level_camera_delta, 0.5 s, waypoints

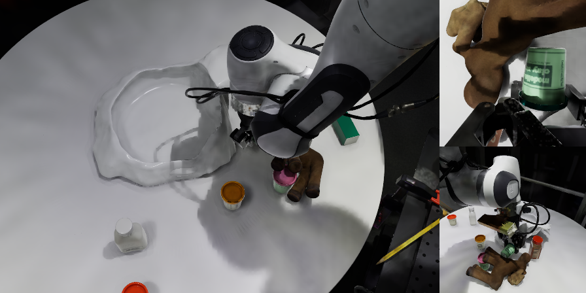R 82 876 539, 10 99 13, -63 16 -76, 51. Camera 929, 0 87 50, 100 0 0

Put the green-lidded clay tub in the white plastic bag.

R408358525501458499459
